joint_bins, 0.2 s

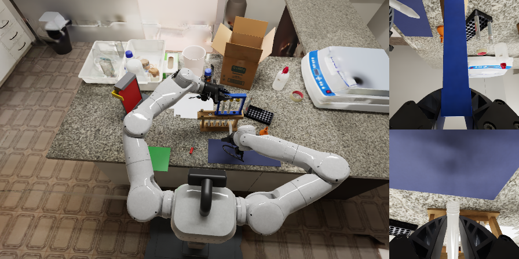R joints 32 -32 -33 -128 -30 -24 58, 423 -140 105, 49 11 -86, -20 98 2, 15. L joints -20 -70 21 -56 87 -14 53, 559 -105 286, 9 -90 -42, 99 10 0, 20. Camera -166 30 1079, 54 3 -84, 8 -100 1

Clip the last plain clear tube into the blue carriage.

125 145 124 118 87 139 115 0 128 128 129 128 128 127 128 0
